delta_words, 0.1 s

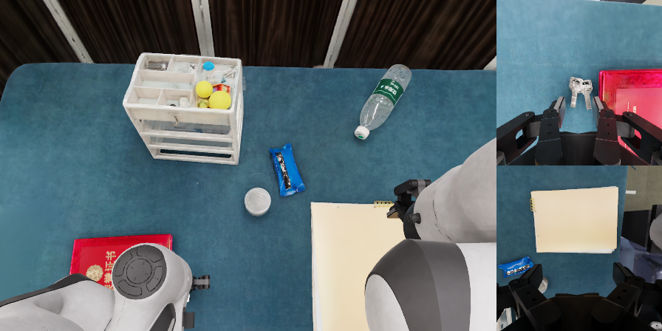R 211 537 84, -1 100 -1, 0 -1 -100, 85. L -145 827 49, 0 100 1, -100 0 -4, 34. Camera 858, -1 93 36, 100 1 0

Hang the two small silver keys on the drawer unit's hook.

L down 2 away 1 tipaway 0
